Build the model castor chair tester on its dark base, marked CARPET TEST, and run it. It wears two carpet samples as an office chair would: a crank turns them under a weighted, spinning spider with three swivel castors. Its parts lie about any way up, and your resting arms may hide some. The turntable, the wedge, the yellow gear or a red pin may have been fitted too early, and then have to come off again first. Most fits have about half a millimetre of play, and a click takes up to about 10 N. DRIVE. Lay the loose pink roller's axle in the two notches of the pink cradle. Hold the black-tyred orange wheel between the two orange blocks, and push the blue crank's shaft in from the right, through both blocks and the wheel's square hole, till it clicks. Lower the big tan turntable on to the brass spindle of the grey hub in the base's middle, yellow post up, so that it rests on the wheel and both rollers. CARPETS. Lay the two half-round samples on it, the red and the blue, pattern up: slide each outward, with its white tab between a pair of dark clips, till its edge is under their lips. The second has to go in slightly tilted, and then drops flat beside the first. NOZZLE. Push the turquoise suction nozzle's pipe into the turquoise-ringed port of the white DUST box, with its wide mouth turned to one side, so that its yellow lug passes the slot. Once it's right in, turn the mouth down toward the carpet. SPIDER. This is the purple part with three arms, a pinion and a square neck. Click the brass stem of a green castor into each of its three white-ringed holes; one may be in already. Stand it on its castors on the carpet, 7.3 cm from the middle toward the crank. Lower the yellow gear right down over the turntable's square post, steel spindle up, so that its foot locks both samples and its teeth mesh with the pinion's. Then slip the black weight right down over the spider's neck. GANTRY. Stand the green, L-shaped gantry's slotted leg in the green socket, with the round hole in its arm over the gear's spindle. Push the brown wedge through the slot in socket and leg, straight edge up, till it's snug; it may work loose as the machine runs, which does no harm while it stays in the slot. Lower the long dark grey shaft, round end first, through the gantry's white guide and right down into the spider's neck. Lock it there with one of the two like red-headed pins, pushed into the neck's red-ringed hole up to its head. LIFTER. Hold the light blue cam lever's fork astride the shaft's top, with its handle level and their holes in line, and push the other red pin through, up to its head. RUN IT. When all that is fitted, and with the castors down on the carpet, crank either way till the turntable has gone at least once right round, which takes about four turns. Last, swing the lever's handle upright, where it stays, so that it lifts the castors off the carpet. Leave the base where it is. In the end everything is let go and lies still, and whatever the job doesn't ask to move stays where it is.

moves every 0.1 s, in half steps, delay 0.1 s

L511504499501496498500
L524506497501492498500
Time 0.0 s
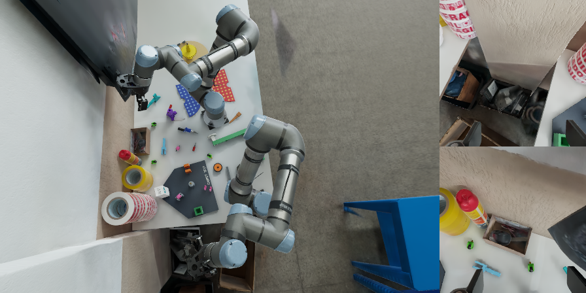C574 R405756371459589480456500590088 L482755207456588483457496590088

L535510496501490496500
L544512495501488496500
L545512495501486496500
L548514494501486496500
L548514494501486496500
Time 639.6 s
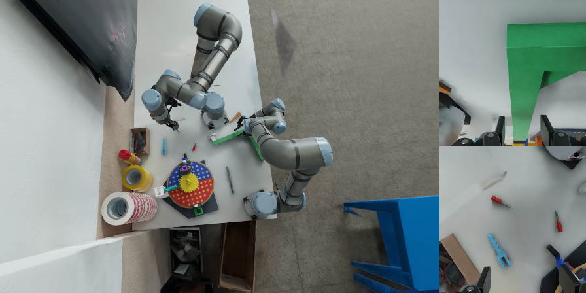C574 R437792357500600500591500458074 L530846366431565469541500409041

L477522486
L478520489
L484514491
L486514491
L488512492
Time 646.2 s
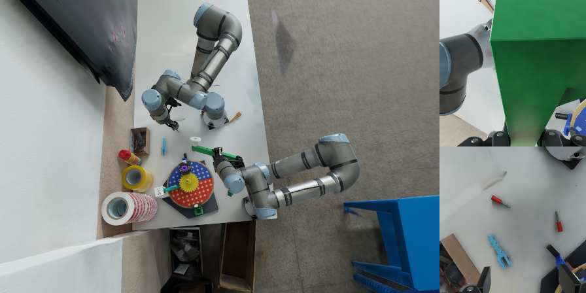C574 R437792357500600500591500458074 L497795323471573561494563422027

L468458454531520489490
L471462457526518489490
L473468460524518491490
L477472466519516491490
L477476466519516491490
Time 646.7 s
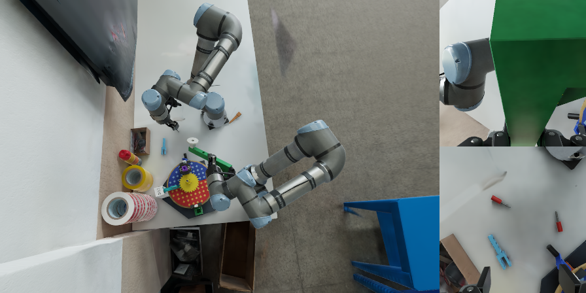C574 R437792357500600500591500458074 L492789316483565574490574433027

L477478466519516491490
L477478466519516491490
L476478463519516491490
L478480464519516491490
L476480463519516491490
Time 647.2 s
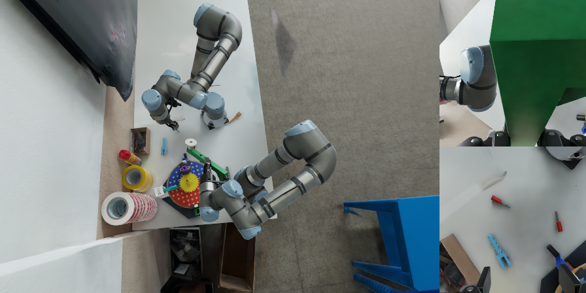C574 R437792357500600500591500458074 L489786311492558581488580442027

L476482463519516491490
L476482463522516490490
L475482461522516490490
L478484464519516491490
L476484463519516491490
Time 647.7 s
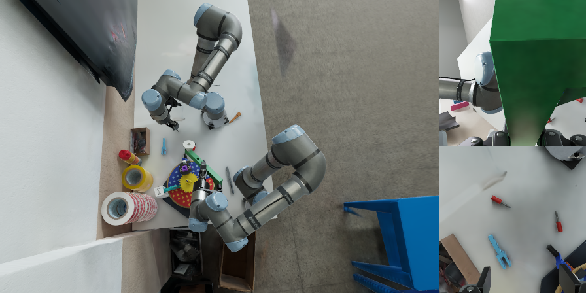C574 R437792357500600500591500458074 L486783305502549587487587452027

L476486463519516491490
L475486461520518490490
L475488461522518490490
L478488464520516490490
L478490464520516490490
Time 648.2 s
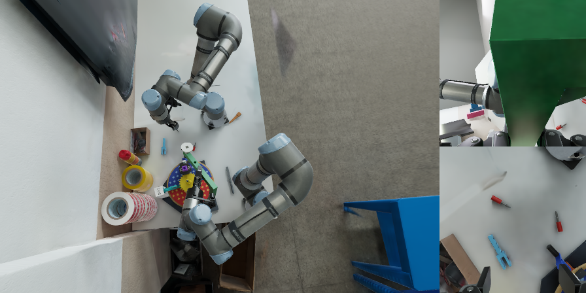C574 R437792357500600500591500458074 L482781300512539591488592462027

L478490464520516490490
L477492461520516490490
L475492461522518490490
L478492464519516491490
L478494464519516491490
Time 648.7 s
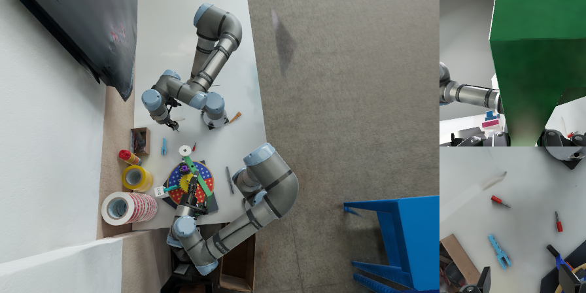C574 R437792357500600500591500458074 L479779294522529593490596473027

L478494464519516491490
L477496461520518490490
L475496461522518490490
L477498466519516491490
L477500466519516491490
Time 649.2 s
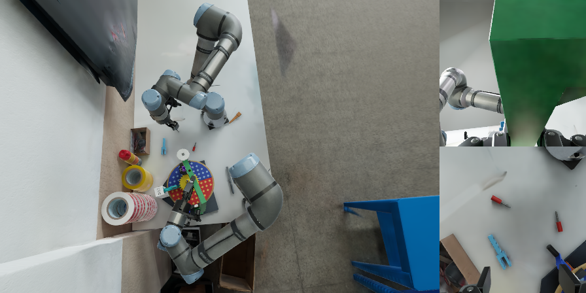C574 R437792357500600500591500458074 L475779288531518593493598484027

L479502468518514491490
L480504469518514491490
L482506471515514492490
L483506474515512492490
L484506476513512493490
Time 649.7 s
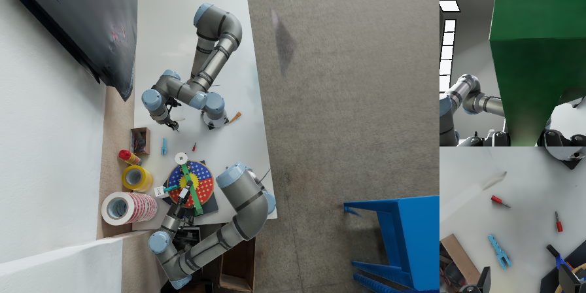C574 R437792357500600500591500458074 L472779283539508592496600493027

L486506479513510493490
L490504484509508497490
L493508489508506496490
L496512492505504497490
L497514495
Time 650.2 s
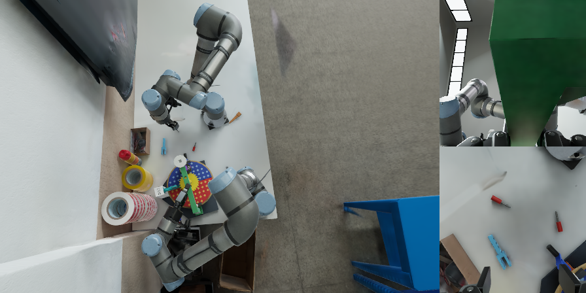C574 R437792357500600500591500458074 L470780280543502590499600499027

L497516497
L498516499
L498516499
L498514499
L498512499
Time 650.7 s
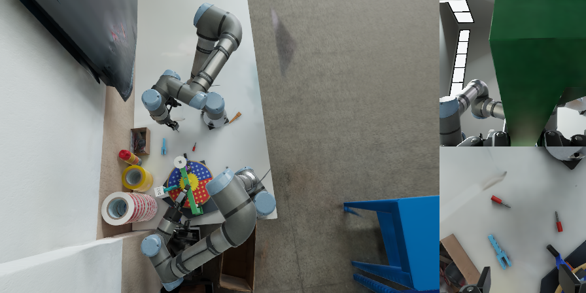C574 R437792357500600500591500458074 L470782280544501590499600500027

L500512500
L500510500
L500510500
L500510500
L500510500
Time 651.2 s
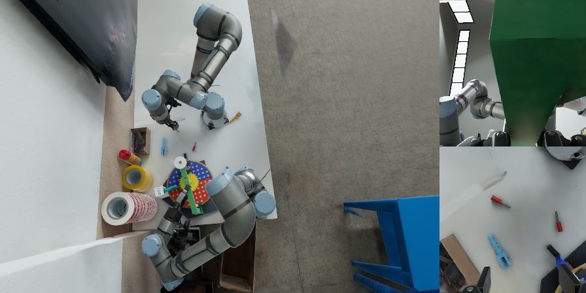C574 R437792357500600500591500458074 L470784279544501590499600500027

L498510499
L498510499
L498510499503502499490
L500510500
L500510500
